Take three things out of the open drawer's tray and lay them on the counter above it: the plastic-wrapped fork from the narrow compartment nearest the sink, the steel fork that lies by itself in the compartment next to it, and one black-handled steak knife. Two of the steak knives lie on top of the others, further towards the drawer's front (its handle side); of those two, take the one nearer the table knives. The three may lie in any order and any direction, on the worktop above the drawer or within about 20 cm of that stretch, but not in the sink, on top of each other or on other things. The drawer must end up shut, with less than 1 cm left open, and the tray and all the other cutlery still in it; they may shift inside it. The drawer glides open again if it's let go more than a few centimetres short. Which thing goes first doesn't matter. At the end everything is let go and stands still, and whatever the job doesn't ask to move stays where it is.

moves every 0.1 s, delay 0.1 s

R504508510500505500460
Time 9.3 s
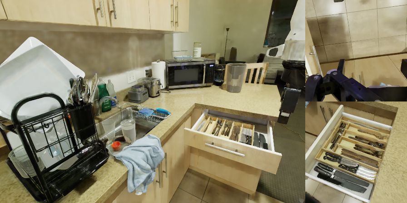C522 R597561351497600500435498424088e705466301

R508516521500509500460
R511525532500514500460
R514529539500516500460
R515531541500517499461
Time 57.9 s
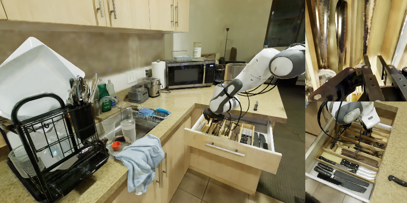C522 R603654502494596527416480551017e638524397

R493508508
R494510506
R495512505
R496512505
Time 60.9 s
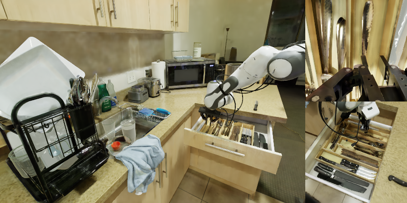C522 R599651497502599515415494553024e634524394

R504489495497503494500
R505490497498503495500
R506491498499503496500
R507492499500503496500
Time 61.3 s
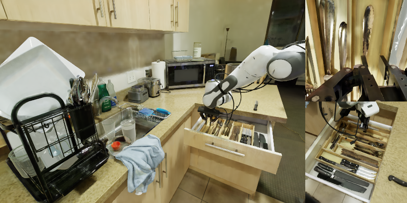C522 R598650495504599512416497554024e633524394

R507492499500503496500
R507492499500502496500
R505492499500502496500
R503494499
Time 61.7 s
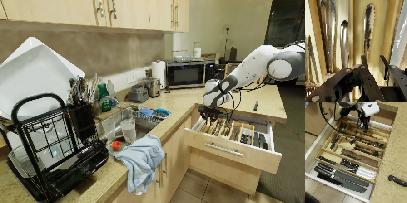C522 R599649496506599512417499555024e632523394

R502496499
R502499499
R502501499
R502502499
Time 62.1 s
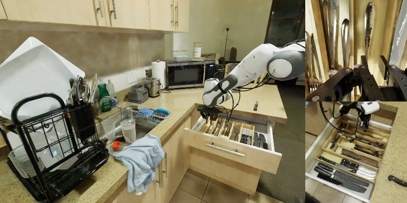C522 R599648496508599512417500556024e632522393

R501502498
hold
hold
hold
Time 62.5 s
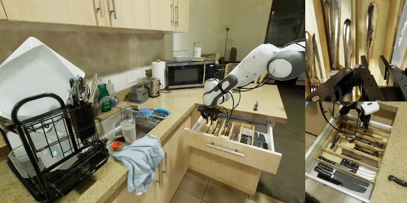C522 R600648495509599511417501556024e632522393

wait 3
R499508502500502501500
R499515503500504501500
R499516504500504501500
R499521504500503501500
R497522506
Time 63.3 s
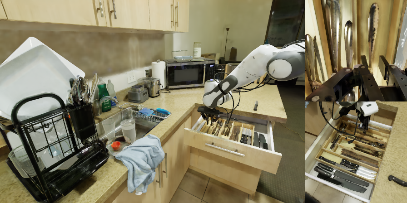C522 R601650494509599511419502558024e632523393

R496521508
R495519509
R496519509
R497520508
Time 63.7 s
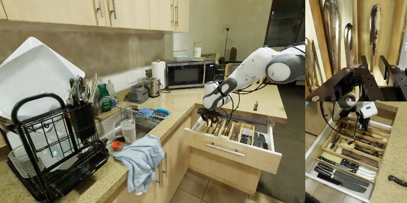C522 R600653494510599510419502559024e632526394

R498521507
R499521506
R499519506
R500516506
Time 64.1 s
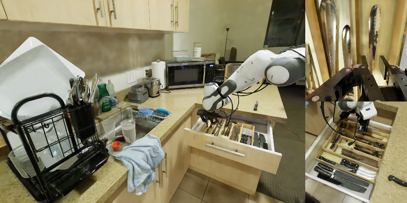C522 R600655494510599511419502558024e632528394

R500513506
R500511507
R500510507
R500510507
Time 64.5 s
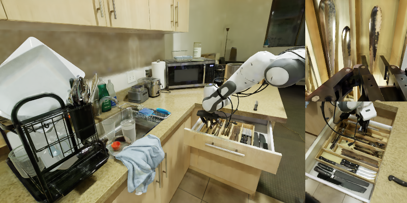C522 R600657494510599511419502558024e632530394

R499509506
R498506504
R497503502
R496500501
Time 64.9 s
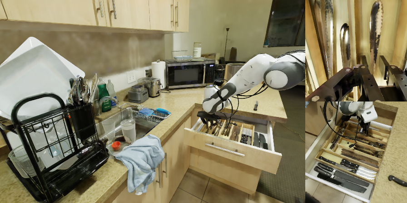C522 R601659496510599511419501559024e632532395

R496498499
R497498499
R498498498
R499498499
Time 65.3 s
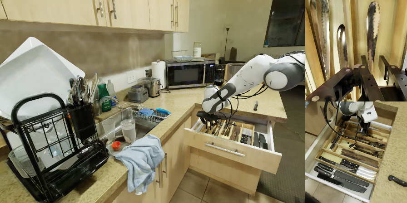C522 R600659496508599511420500560024e632533395

R500498499
R501498499
R501499498
R501499498
R501499498
R501499498
R501499498
R501499498
R501499498
R501499498500500500476
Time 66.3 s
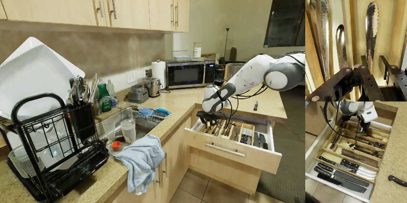C522 R600659496508599511419500559024e632533395

R501499498500500500476
R501499498500500499478
R501498499500500499489
R501498499500500500492
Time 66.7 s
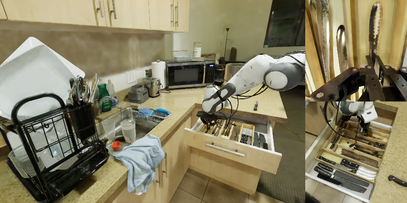C522 R600659496508599511419500559009e632533395

R501498499500500500492
R500498499500500500492
hold
hold
